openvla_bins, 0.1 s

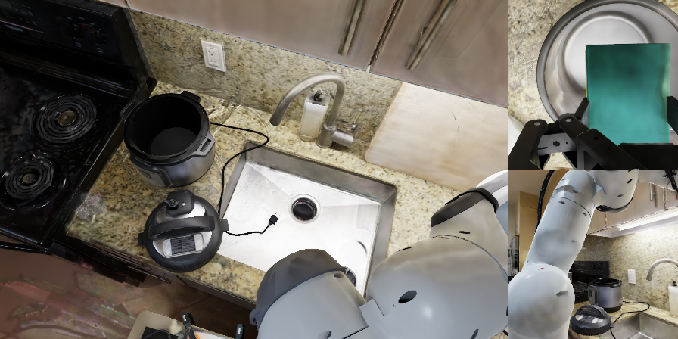R 521 215 754, -1 45 89, -98 -20 9, 67. Camera 1114, 0 -45 -89

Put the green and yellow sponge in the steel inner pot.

128 136 144 128 128 128 82
